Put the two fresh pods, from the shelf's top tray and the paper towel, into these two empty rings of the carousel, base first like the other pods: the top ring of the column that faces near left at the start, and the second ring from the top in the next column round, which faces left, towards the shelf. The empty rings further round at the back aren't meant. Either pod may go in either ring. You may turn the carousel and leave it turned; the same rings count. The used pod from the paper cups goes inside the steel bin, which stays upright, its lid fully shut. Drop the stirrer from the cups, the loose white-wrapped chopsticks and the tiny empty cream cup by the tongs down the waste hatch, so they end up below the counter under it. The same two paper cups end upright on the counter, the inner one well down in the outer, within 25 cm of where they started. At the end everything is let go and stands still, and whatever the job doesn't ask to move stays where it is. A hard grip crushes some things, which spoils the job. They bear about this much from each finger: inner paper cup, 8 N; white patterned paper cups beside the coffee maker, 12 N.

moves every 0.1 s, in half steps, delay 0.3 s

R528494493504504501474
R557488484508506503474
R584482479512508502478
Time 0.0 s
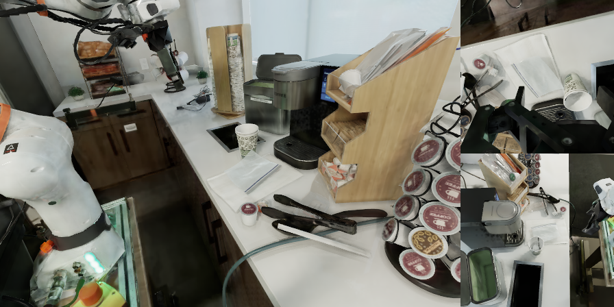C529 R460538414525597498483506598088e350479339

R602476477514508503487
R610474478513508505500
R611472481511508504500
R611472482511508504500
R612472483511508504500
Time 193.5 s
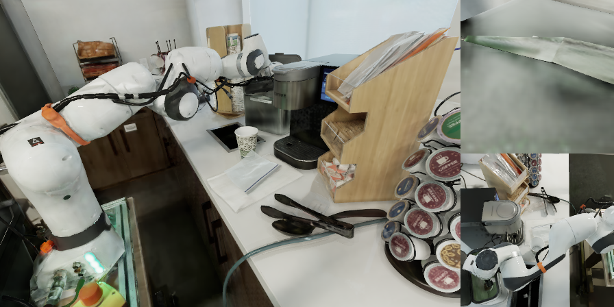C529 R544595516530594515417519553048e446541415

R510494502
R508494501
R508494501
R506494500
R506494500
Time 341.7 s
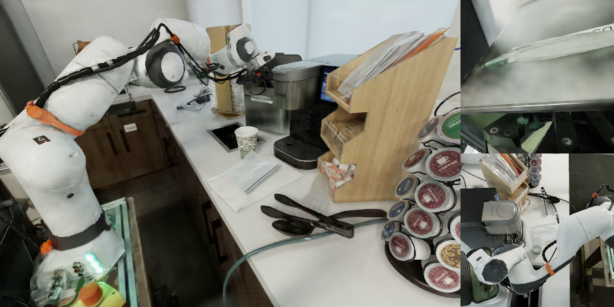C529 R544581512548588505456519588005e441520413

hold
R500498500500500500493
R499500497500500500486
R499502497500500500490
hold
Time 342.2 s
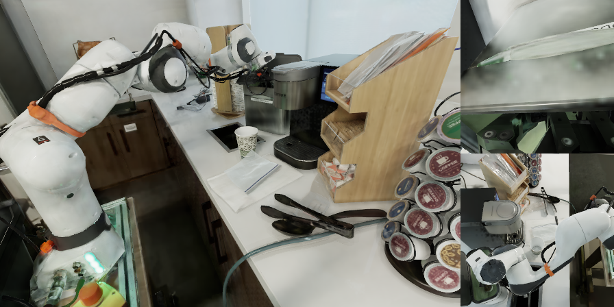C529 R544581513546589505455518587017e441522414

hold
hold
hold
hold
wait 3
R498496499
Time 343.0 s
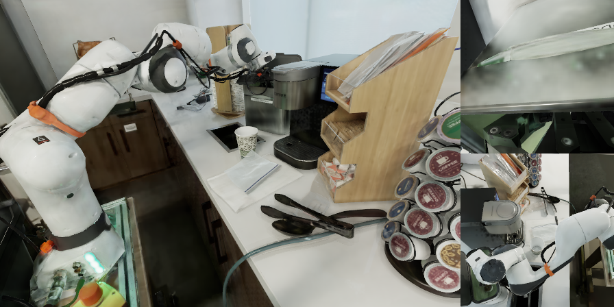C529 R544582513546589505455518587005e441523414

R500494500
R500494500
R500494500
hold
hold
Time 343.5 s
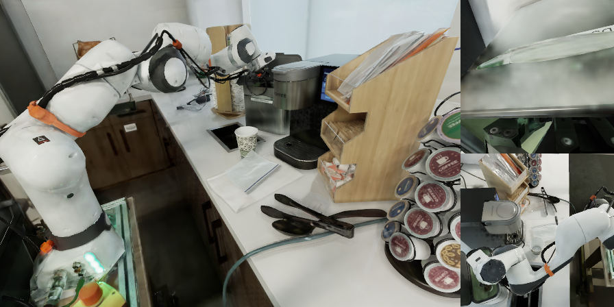C529 R544582513546589505454518587005e441522414

hold
hold
hold
hold
hold
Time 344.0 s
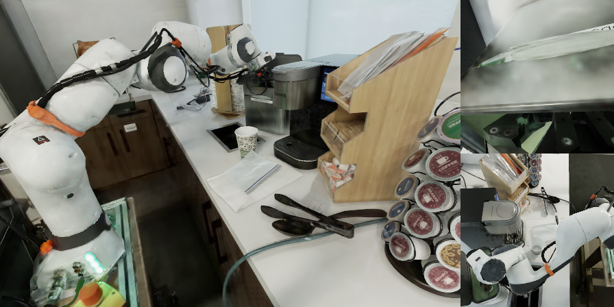C529 R544581513546589506454518587005e441522414

hold
R500500500500500500514
R500500500500500500506
hold
R500500500500500500495
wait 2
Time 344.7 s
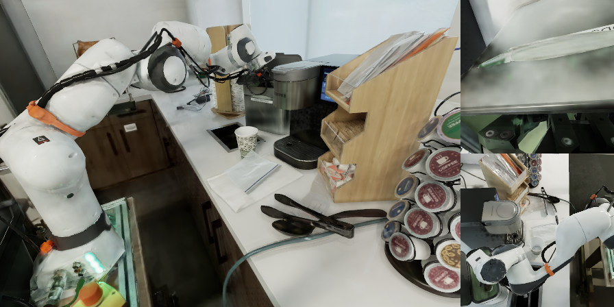C529 R544582513546589506454518587014e441521414

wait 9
R500500500500500500493
R500500500500500500493
R500500500500500500495
hold
hold
hold
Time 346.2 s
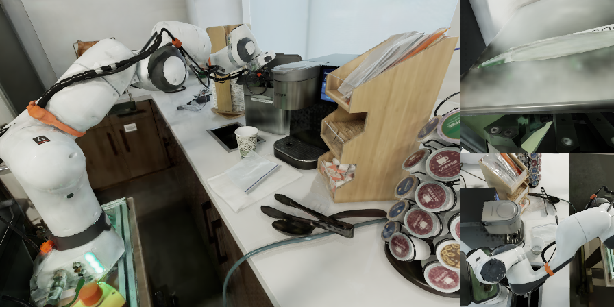C529 R544582513546589506454518587004e441521414

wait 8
R497492501
R496482501
R494474500
R492470497
R491470497
R488470493
R486472493
R484472490
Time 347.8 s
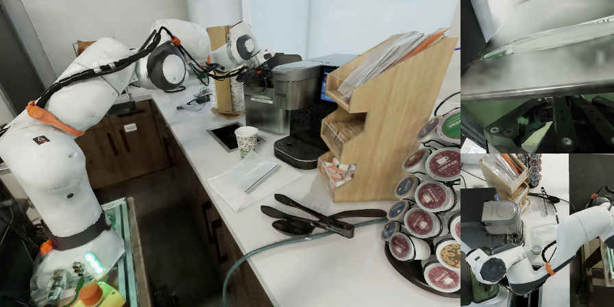C529 R544578513546588507454517587004e441520413

R483474489495502502496
R481474489493502502514
R481474489493502502500
R481472489493502502500
R481472489493502502493
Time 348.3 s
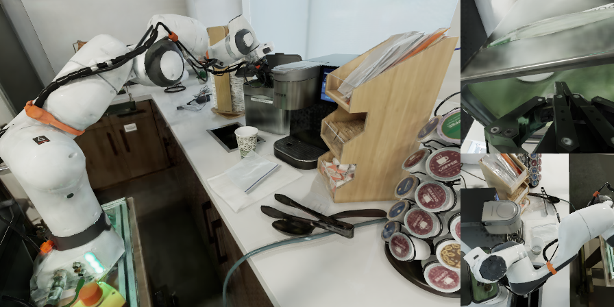C529 R543573514547588508454516587003e440518413

R481472487493502502487
R483472488493500502491
R483472488493500502500
R483472488492500504500
R483472488492500504500
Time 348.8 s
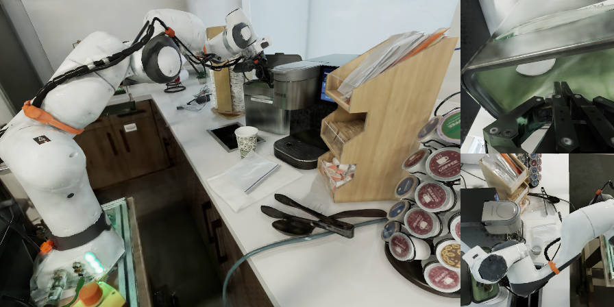C529 R542568514547588508454516587006e439516412

R483472489495500502495
R484470492495500502514
R486478493495500502500
R488488491493500502500
R490496492493498502491
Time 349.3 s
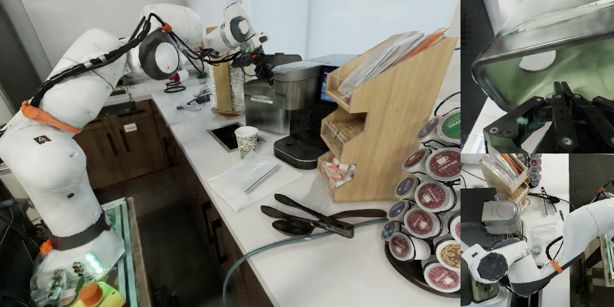C529 R540562513547588508455516588005e438513412

R492500493493498502486
R492502493493498502490
R492502493493498502500
R493500495
R497498497
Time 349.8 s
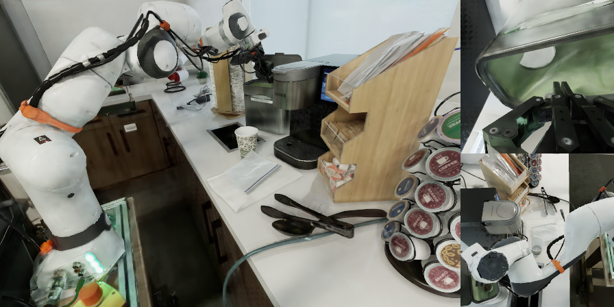C529 R539560513547588507455517588006e438512412

R501496498
R504494499
R504496499
R504498501
hold
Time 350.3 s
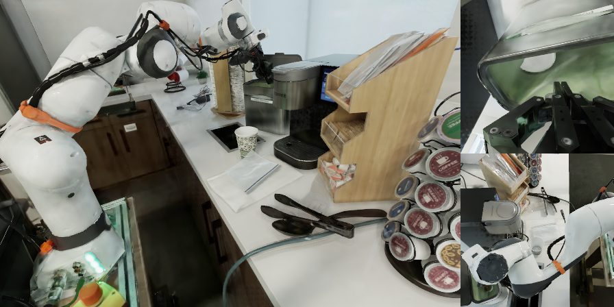C529 R538560512546589505454518587005e437512412

R501502503
R501502503
R501502503
R501502503
R501504503
R501504503
R501504503
R501502503
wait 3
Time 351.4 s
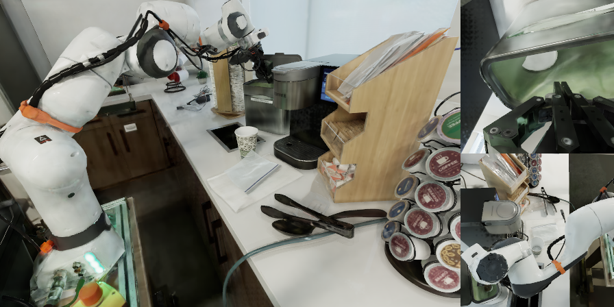C529 R538560512546589505454519587005e437512412

hold
hold
hold
R500502500502502501519
R500502500501502503519
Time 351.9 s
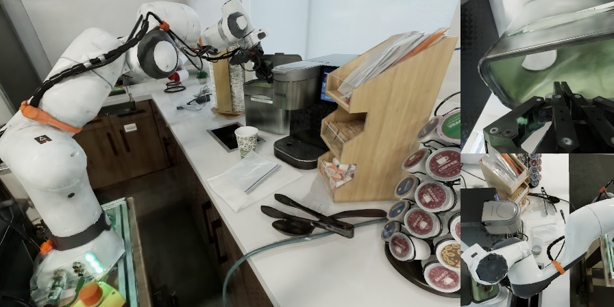C529 R539560512546588505454519587005e437513412

R500502500502502501515
R500500500500500500506
hold
hold
hold
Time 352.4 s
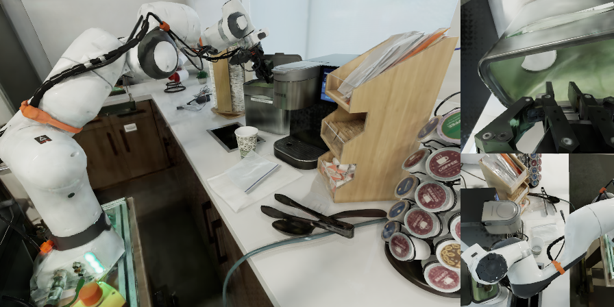C529 R538560512546589505454518587025e437513412

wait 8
R504508499
R506514500
R508522501503500499500
R510526502
R512528502
R512528502503500497500
R511528504504502495500
R511528504506502496500
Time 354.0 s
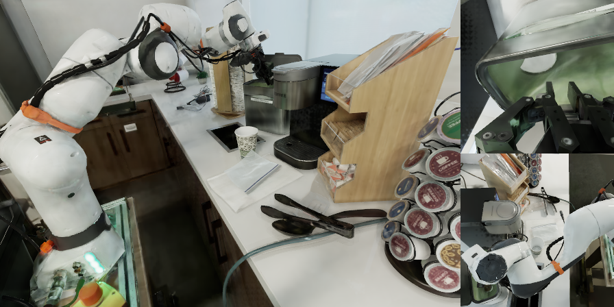C529 R539562512546589505454518587024e438514412

R512528502504502495500
R511528500
R511526500
R511524500504502495500
R511520500504502495500
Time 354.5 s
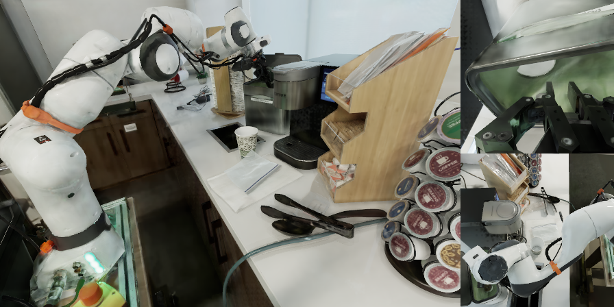C529 R540567513546588507454518587024e438514412

R511518500504502495500
R511518498
R511516500
R509512499
R507508498
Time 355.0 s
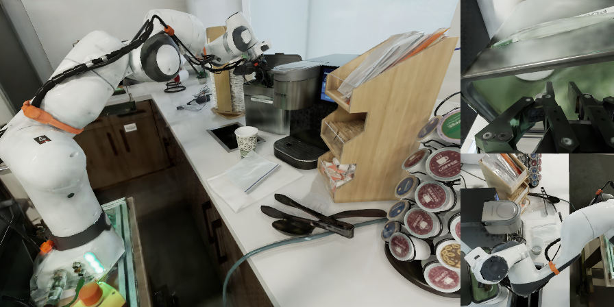C529 R542571513547588508454517587024e439515412

R506504500
R504502499
R504502499
R505502498
R501502496
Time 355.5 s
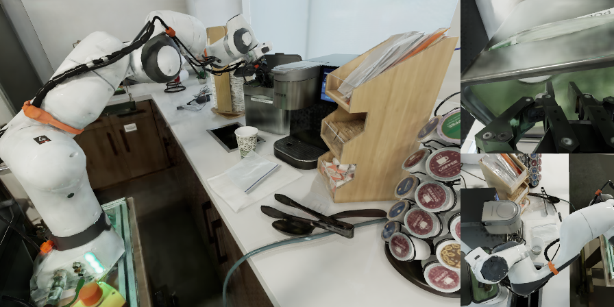C529 R542572513547588508454517587024e439516412

R499500496
R499498496
R497496497
R497494497
R497494497
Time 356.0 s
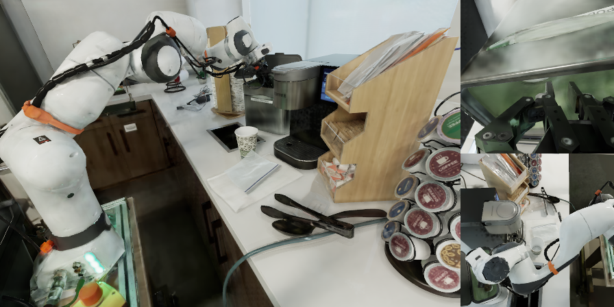C529 R543573514549587508455517588024e439515412

R497496497
hold
hold
hold
hold
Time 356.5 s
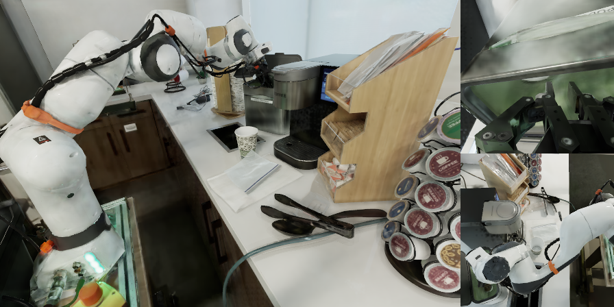C529 R543573513549587508455517588024e439515412

hold
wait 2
R499500502500500500485
R499500502500500500485
R499500502500500500489
hold
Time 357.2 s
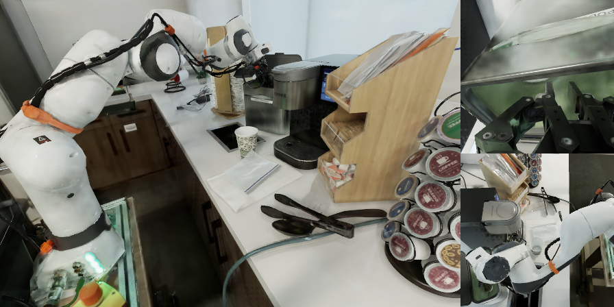C529 R543573513549587508455517588024e439514412

hold
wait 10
R502500501500500500494
R502500501500500500494
hold
hold
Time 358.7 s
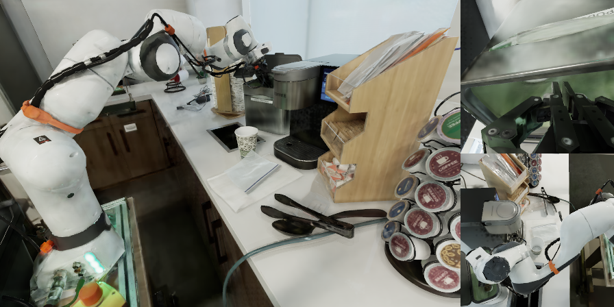C529 R543573513549587508455517588009e439514412

hold
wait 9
R501502498500500500514
R501500498500500500506
hold
R500500500500500500495
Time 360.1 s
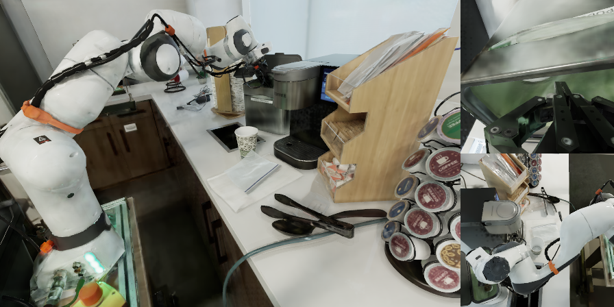C529 R543573513549587508455517588005e439515412

hold
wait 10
R498500499500500500494
R500498500500500500494
R500500500500500500495
hold
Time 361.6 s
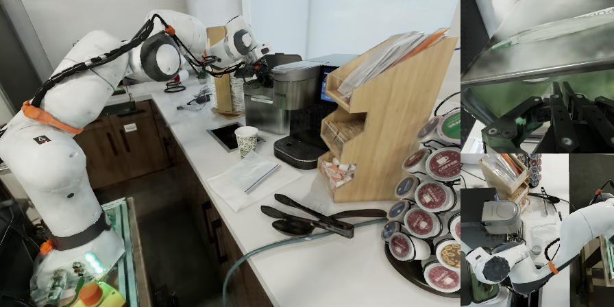C529 R543573513549587508455517588008e439515412

hold
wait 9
R500500500500500500514
R500500500500500500505
hold
R500500500500500500494
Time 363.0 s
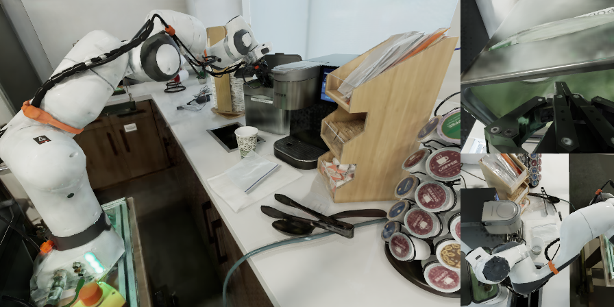C529 R543573513549587508455517588004e439515412

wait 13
R498500499499500502500
hold
R498500499497500503500
hold
R501500503497498503500
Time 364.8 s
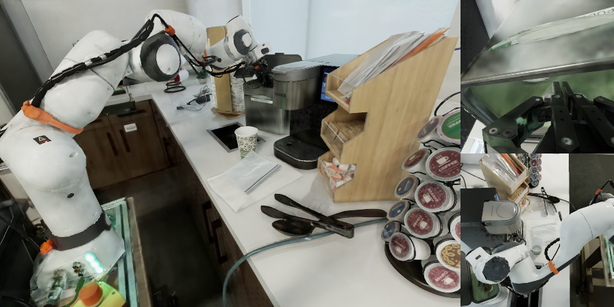C529 R543573513549587508455517588007e439515412

R501502503
R501502503
Re502506501
hold
R500500500502500501500
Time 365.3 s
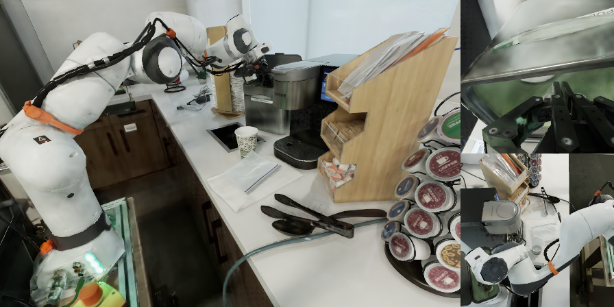C529 R543573513548588506455518588007e439516413

hold
R498500499504500499500
hold
R497500501505500498500
hold
R495500496
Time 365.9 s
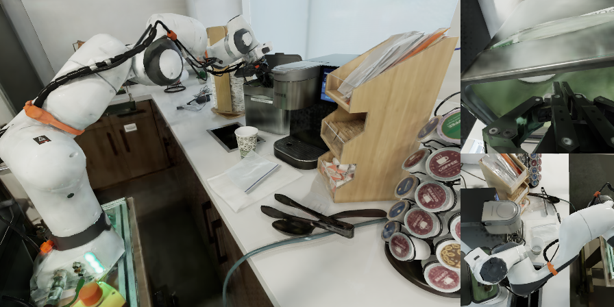C529 R543573513548588506455518587007e440517413

R494498494
R495496492
R496498492
R499500496
hold
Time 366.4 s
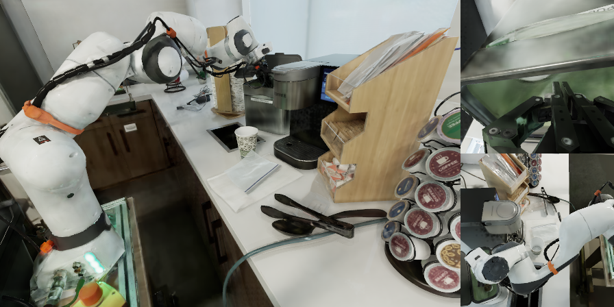C529 R543573514548587509454517587007e439516412

R504504501
R504502501
R503500503
R503500503
R503500503
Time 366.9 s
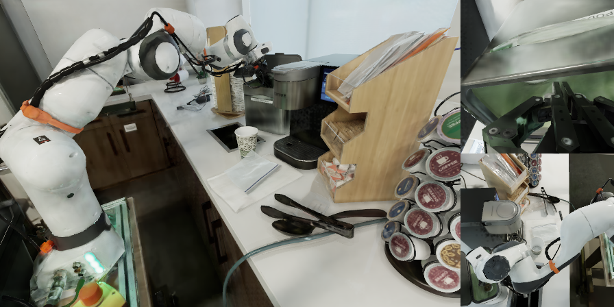C529 R542573513548587508455516588007e439514411

R503500503
R503500503
R503500503
R503500503
R503500503
R503500503
R504500501
R504500501
R504500501
R503500503
R503500503
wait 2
R500500500497500503500
hold
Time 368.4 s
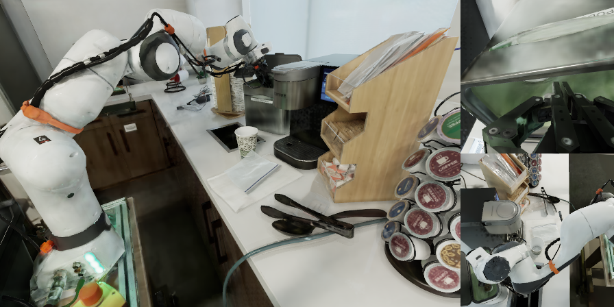C529 R543573513549587508455517588007e439514412

R497500497
R495502496496500505500
R495502496496498505500
R494500498496498505500
R496500501
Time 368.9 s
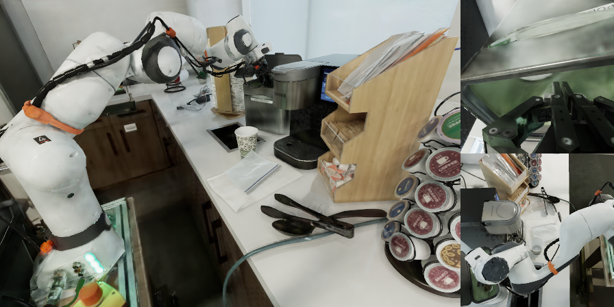C529 R543573514549587508456517588007e439516413

R496502501
R497502503501498503500
R497502501504498501500
hold
R498502499504500499500
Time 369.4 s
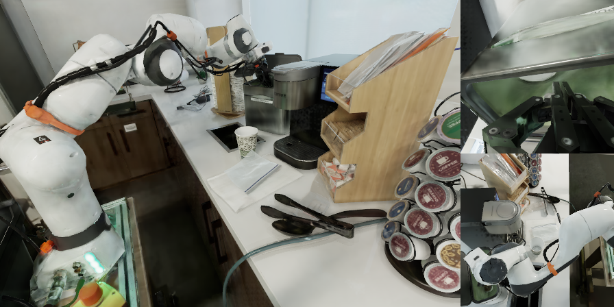C529 R543572513548587506455519587007e439518413

hold
R500500500505500498500
R497500497
R496498494
R495496492
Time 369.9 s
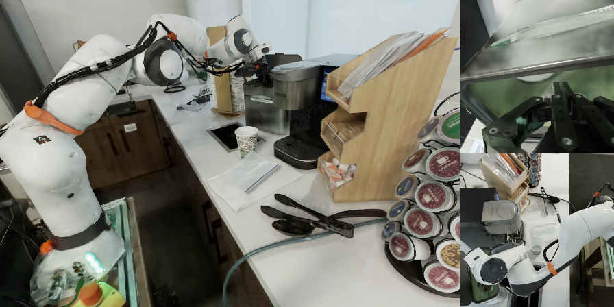C529 R543573514548587507455518587007e440518413

R494496494
R497498497
hold
hold
R501502503
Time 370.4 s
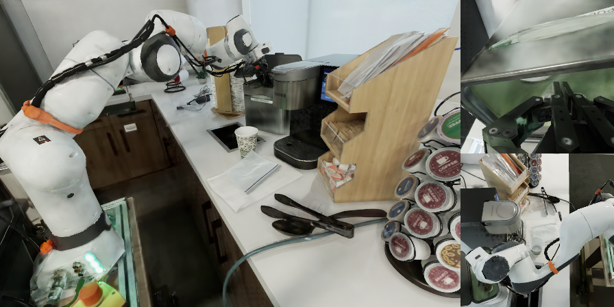C529 R543573513548587508455517588007e439515412

R503502503
R503500503
R503500503
R504500501
R506500502
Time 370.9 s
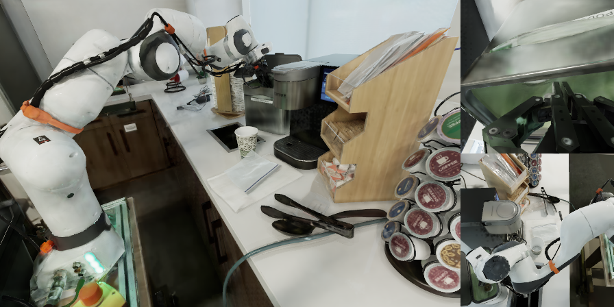C529 R542573513548587508455516588007e439514412

R506500500
R506500500
R506500502
R504500501
R503500503
R503500503
R503500503
R504500501
R504500501
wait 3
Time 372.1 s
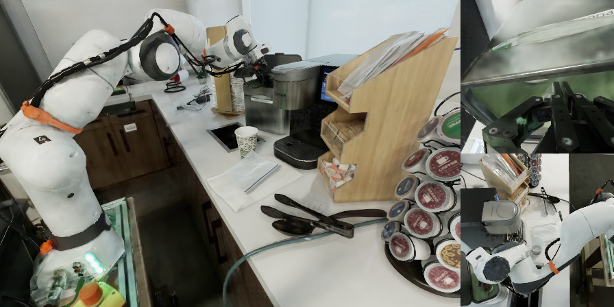C529 R542573513548587508455517588007e439514412

hold
hold
hold
R500500500500500500505
R500500500500500500505
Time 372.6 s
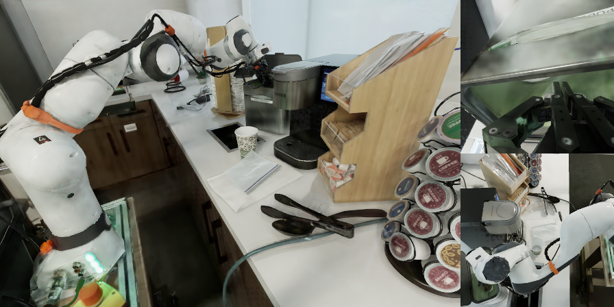C529 R543573513549587508455517588007e439515412

hold
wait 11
R500500500500500500493
R500500500500500500493
R500500500500500500495
hold
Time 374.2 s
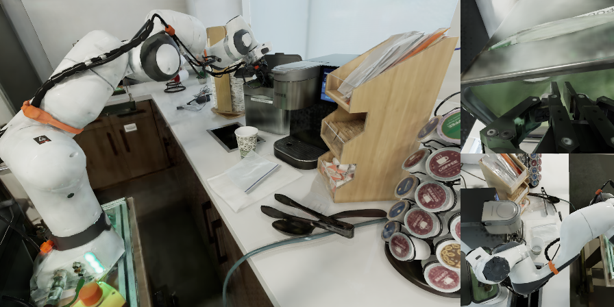C529 R543573513549587508455517588013e439515412

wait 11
R498500499499500502495
R498500499499500502514
R498500499497500503500
hold
R497502497496500505494
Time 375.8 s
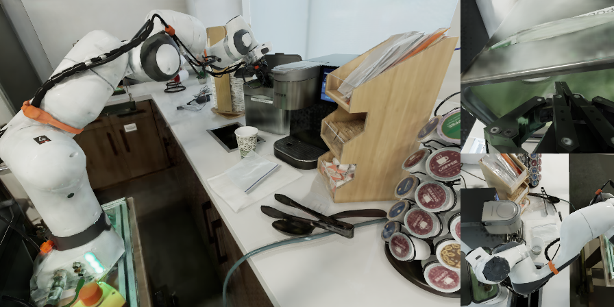C529 R543573513549587508455517588004e439515412

R496502499496498505487
R496502499496498505490
hold
hold
R497500501502498501500
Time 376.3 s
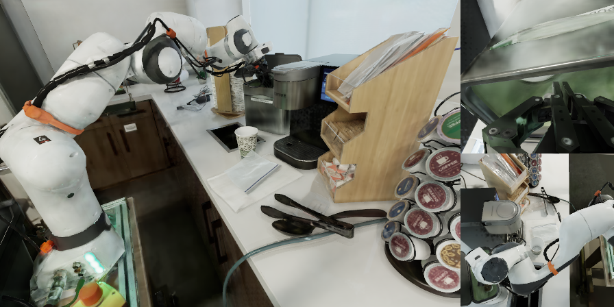C529 R543573513548587506456518588007e439517413

hold
hold
R497500501504498499500
hold
R498500499505498498500
R495500496
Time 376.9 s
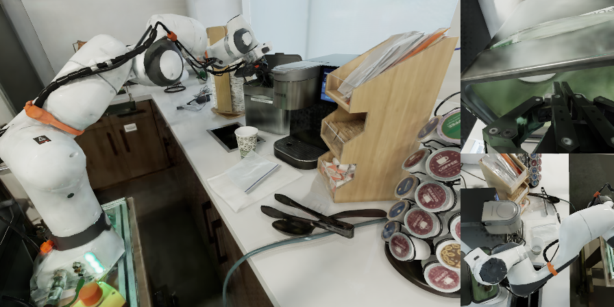C529 R543573513548588506455518588007e440518413

R494498494
R495494492499502502500
R496496494
R497498497497502503500
R499504497
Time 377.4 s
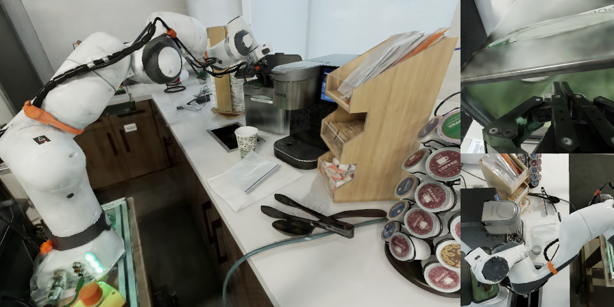C529 R543573514548587509454517587007e439516412

R499506497494502504500
R500504500495502502500
R502500505
R505500510
R506500513503498497500
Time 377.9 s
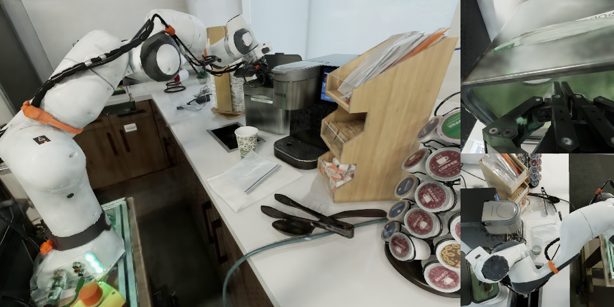C529 R542573512547588507455517587007e439515412

R507498511
R507492509504498495500
R507486509506498494500
R506488506506498494500
R506492502504500495500
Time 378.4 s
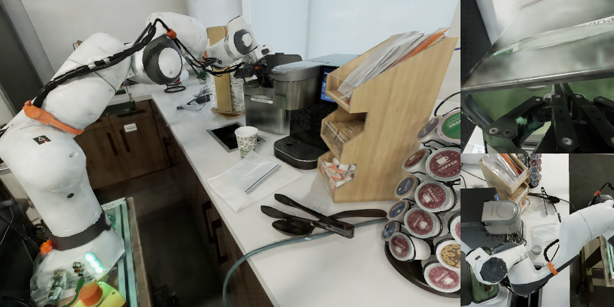C529 R542574512546589505455518587007e439517413

R502498494
R502502490
R500502489
R497500490
R495496492
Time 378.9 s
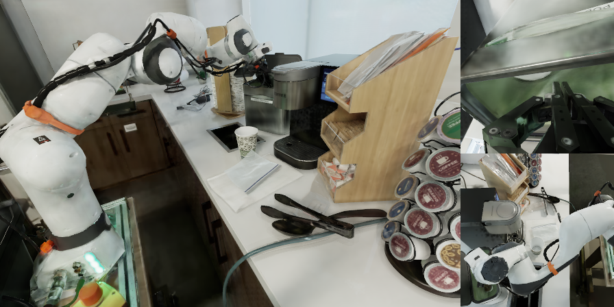C529 R543573514548587509454516587007e439517413

R496494494
R497494497
hold
hold
hold
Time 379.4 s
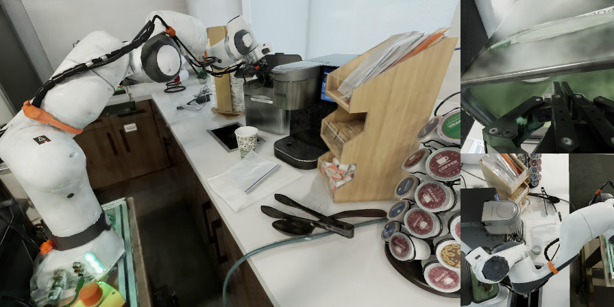C529 R543573513548587509455516588007e439515412

hold
hold
hold
hold
hold
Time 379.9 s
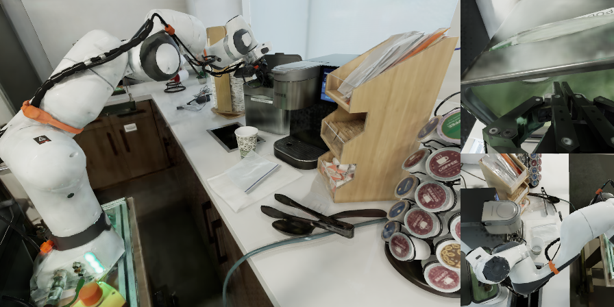C529 R543573513549587508455517588007e439515412

R502502501
R502502501499500502500
hold
R502502501497500503500
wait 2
R501502504496498505500
R501502504499498504500
R498502506
R498502506502498501500
R497500503
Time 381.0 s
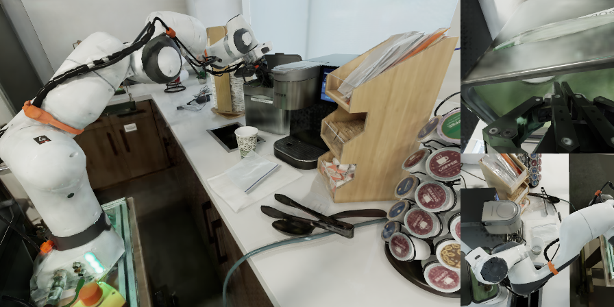C529 R543573512548588506456518588007e439516413

R496500501504498501500
R496498501e495476490
R498498499504498499500
R498498499505498498500
R497498497
